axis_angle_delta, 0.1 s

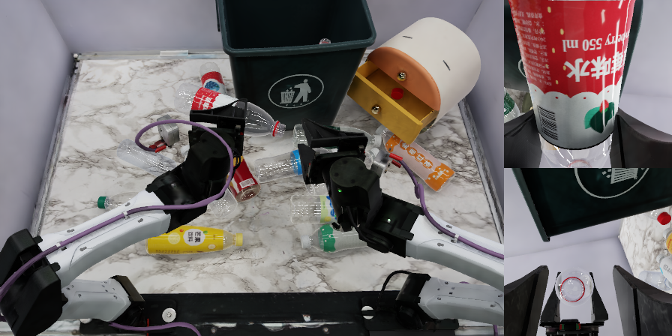R 283 -78 282, 98 12 -19, -19 2 -98, 65. L 333 60 291, 98 -7 -16, 16 -7 98, 53. Camera -168 36 974, 48 0 -87, -1 -100 0

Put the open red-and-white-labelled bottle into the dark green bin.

right position: -0.2 0.6 1.1; rotation: 0.80 -0.44 0.40 2.5
left position: 0.0 0.0 0.0; rotation: -0.15 -0.50 0.85 0.1; gripper: 3.8
